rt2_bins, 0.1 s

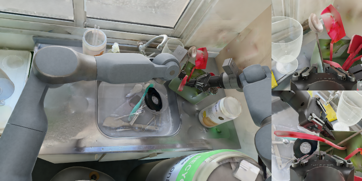R 624 -255 117, 13 51 -85, 96 -27 -2, 4. L 680 -214 112, 54 -45 -71, -45 -87 21, 17. Camera 128 53 834, 46 -10 -88, 26 -94 24

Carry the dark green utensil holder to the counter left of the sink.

0 128 128 128 128 128 128 255 128 128 128 128 128 128 255
